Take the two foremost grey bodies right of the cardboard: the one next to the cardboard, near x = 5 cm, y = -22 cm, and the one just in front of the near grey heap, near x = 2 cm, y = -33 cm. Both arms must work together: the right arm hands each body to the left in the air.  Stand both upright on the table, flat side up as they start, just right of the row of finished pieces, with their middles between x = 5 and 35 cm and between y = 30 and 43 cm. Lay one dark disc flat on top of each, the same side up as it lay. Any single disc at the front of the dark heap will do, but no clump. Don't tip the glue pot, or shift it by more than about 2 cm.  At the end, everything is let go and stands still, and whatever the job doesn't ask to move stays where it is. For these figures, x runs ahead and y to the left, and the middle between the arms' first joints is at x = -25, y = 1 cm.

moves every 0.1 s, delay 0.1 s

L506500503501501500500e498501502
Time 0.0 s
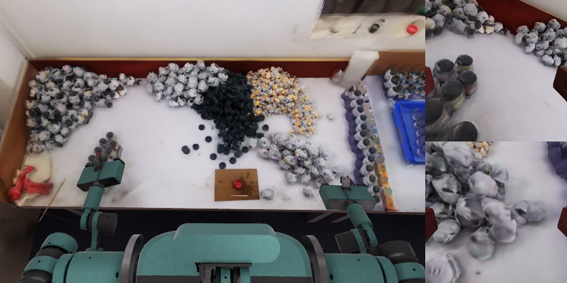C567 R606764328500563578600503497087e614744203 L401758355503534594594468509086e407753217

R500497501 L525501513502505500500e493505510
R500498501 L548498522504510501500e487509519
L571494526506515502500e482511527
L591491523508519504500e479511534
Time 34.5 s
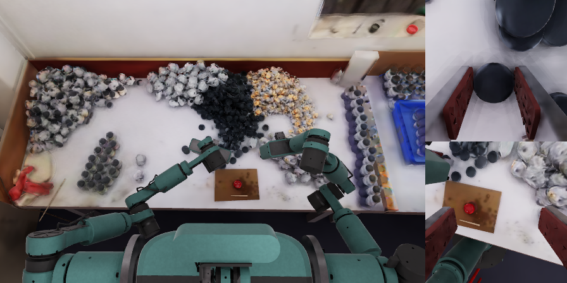C567 R547733340480596521596516522058e594728309 L497789359508597521593500464027e437738298

L500495500
L500489500
L500487500
L500487500
L500493500
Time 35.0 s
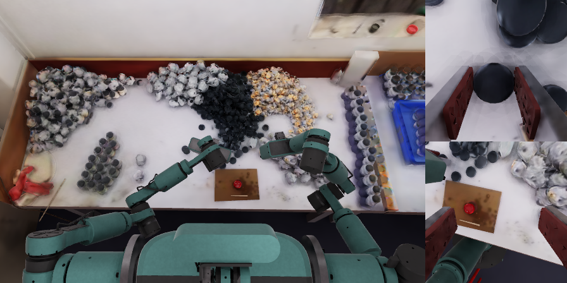C567 R547733340480596521596516522058e594728309 L497786358508598520593500464027e437737298

hold
hold
hold
L498500500e499501499
L492499499e495504497
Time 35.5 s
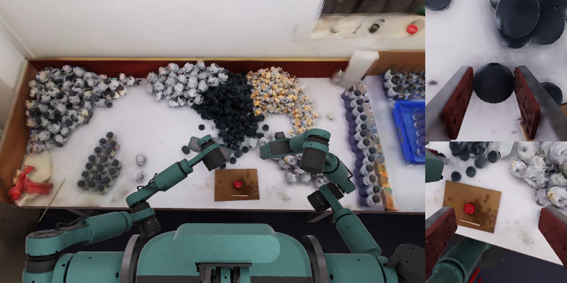C567 R547733340480596521596516522058e594728309 L497784358508598520593500464027e437737298

L483500497499500499490e490509495
L474500494498499498490e485513492
L465500492e480516489
L458499491498500499490e478517487
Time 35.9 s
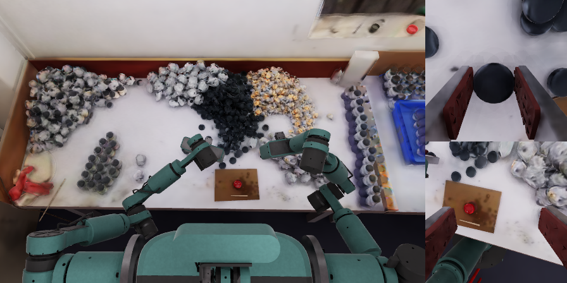C567 R547733340480596521596516522058e594728309 L489782357511598519593497464027e433741296

L452498488498500499490e475517485
L446497486498499499490e472518482
L442496483e471517480
L440495480e470516478
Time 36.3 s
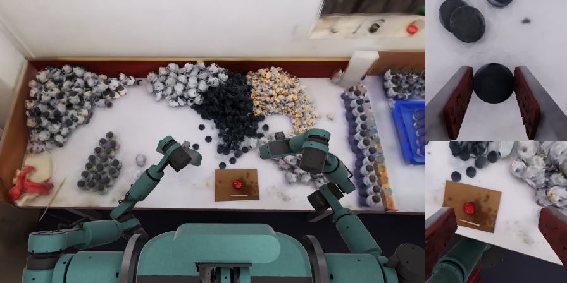C567 R547733340480596521596516522058e594728309 L467781352512598517593495464027e422748289

L440493478500499500490e470514478
L442491477501499501490e470512478
L445490476502500502490e472509479
L450490476e475507480
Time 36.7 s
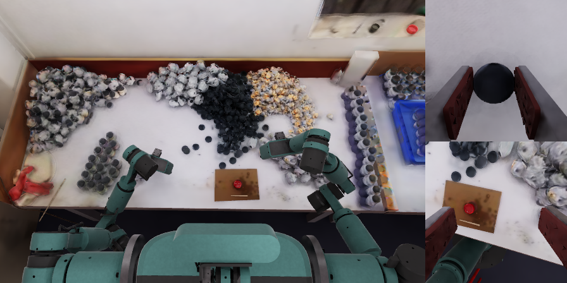C567 R547733340480596521596516522058e594728309 L441777343511598518593496465027e409754281

L457490478501500502490e479505483
L466492481502500502490e482504486
L475494486e487502489
L486497492e493501494
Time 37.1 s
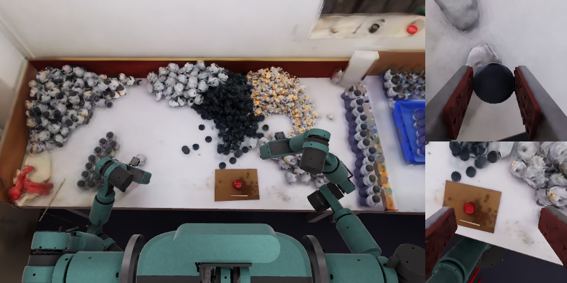C567 R547733340480596521596516522058e594728309 L424773335509597521593499464027e400756274

L495499497e497500498
hold
hold
hold
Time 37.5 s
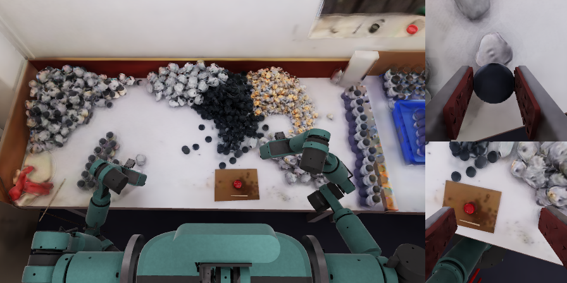C567 R547733340480596521596516522058e594728309 L422772334509597521594499465027e399757273

hold
L501504504
L502508508
L502509508
L502509508
L501505504
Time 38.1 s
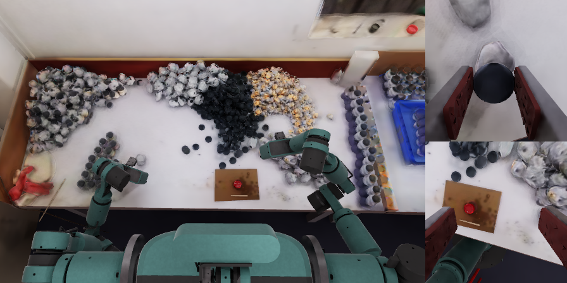C567 R547733340480596521596516522058e594728309 L423775337509597521593499465027e398757272

L501506502
L501509504
L500507503
L500505501
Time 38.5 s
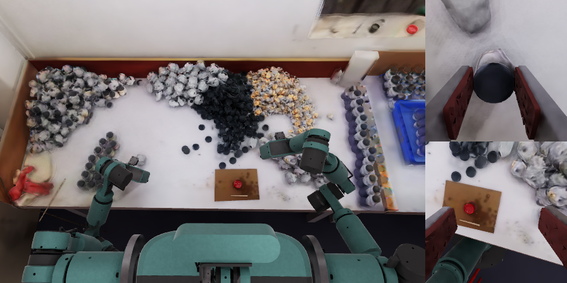C567 R547733340480596521596516522058e594728309 L423778338509597521593499465027e398757272

L500506500
L500503500500501501519
L500501500500501501519
L500500500500500500513
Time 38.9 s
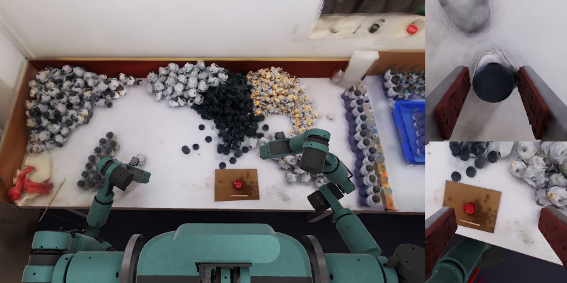C567 R547733340480596521596516522058e594728309 L423780338509597521593499464039e397757271

hold
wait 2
L500495500
L500489500
L500486501
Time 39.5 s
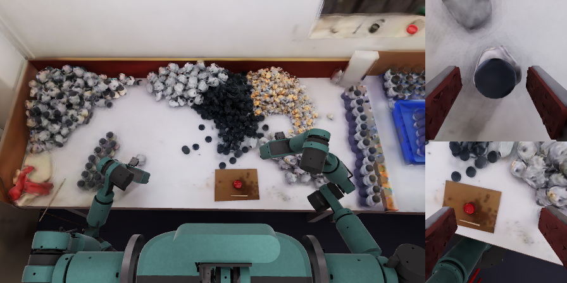C567 R547733340480596521596516522058e594728309 L422779338508598520593500464046e398757271

L500487501
L500487500
L500487500
L501492501
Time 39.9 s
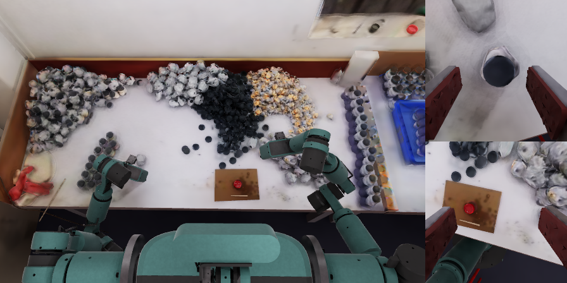C567 R547733340480596521596516522058e594728309 L422773338507598520593500464046e398756275

L501498501
hold
hold
L503500502e501500501
L511503508500501499500e504499505
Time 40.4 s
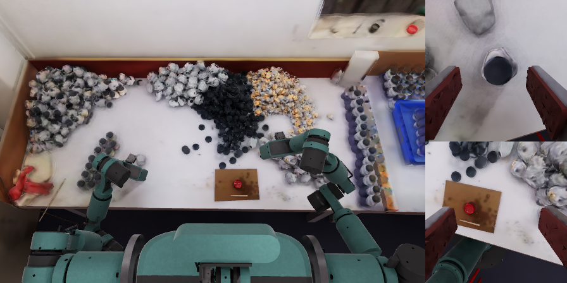C567 R547733340480596521596516522058e594728309 L422772338508598520593500464046e399755277

L522506517500503499500e509497511
L532507523500505499500e513494517
L540508528500506499500e516492521
L545509530500506499500e519490524
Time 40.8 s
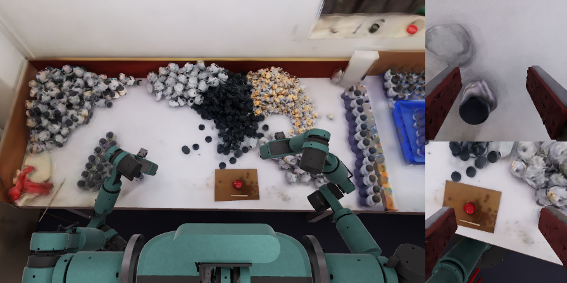C567 R547733340480596521596516522058e594728309 L433775346510598520591499459046e404753282

L549509530500506499500e521488525
L552509530500507500500e521485526
L551508528500507500500e521483526
L548507525501506500500e521483523
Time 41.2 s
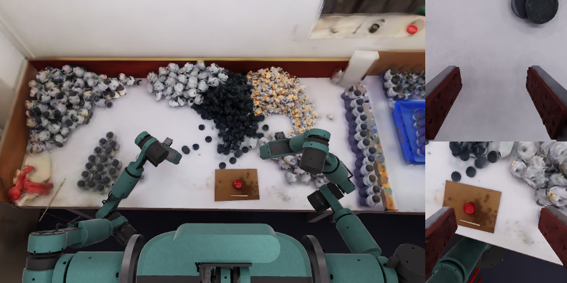C567 R547733340480596521596516522058e594728309 L455780358512598518586498450046e412748292

L543506521501506500500e519483521
L537505517501505501500e517484518
L529504514501504501500e515486515
L521503510500503501500e511489511
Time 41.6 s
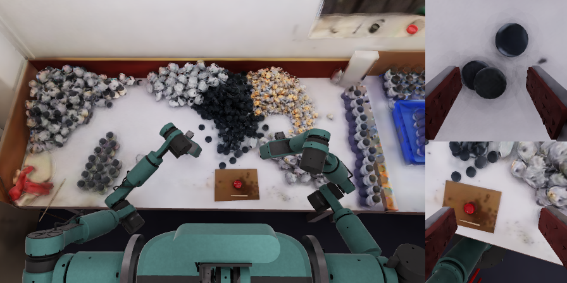C567 R547733340480596521596516522058e594728309 L473783366513597518582500443046e420741301

L512501506e506493507
L505499502e502498502
hold
hold
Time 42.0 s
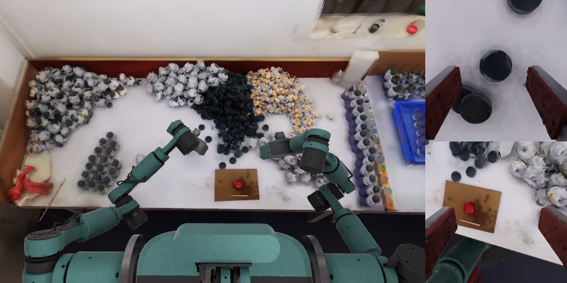C567 R547733340480596521596516522058e594728309 L477783368513598518581500441046e423739303

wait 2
L501505501
L502509501
L501507501
L501506501
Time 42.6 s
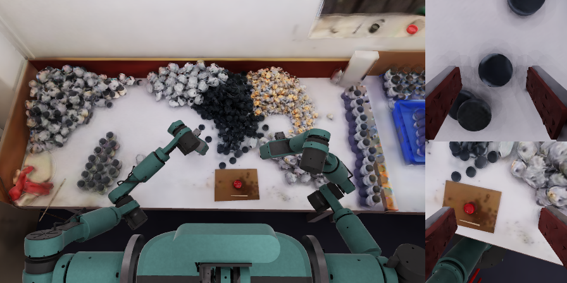C567 R547733340480596521596516522058e594728309 L478785369513598518581500441046e423739303

L501507501
L501507501
L501504501
L500503501
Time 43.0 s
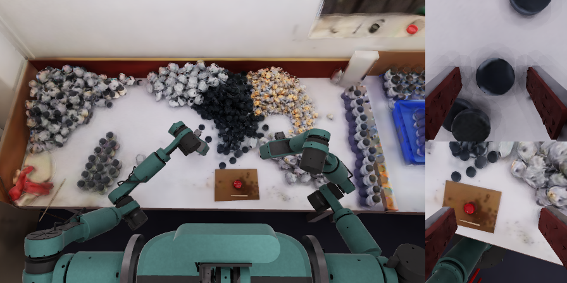C567 R547733340480596521596516522058e594728309 L478788370513598518581500441046e423739303

L500504501
L501503500500500500460
L500501500500500500460
L500500500500500500470
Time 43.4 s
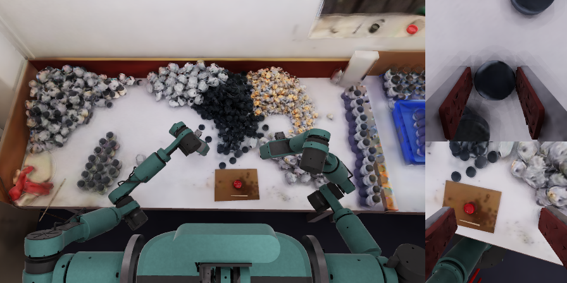C567 R547733340480596521596516522058e594728309 L479789370513598518581500441028e423739303

L500500500500500500474
L500500500500501500474
L500500500500501500474
L500494500
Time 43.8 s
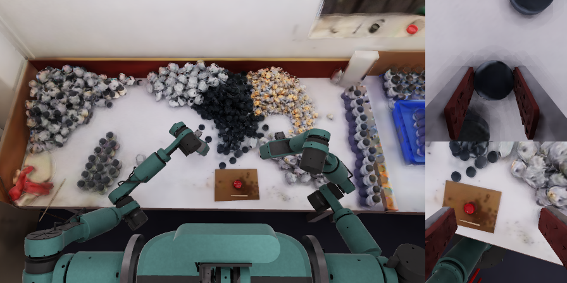C567 R547733340480596521596516522058e594728309 L479789370513598518581500441026e423739303

L500489500
L500487500
L500487500
L500493500
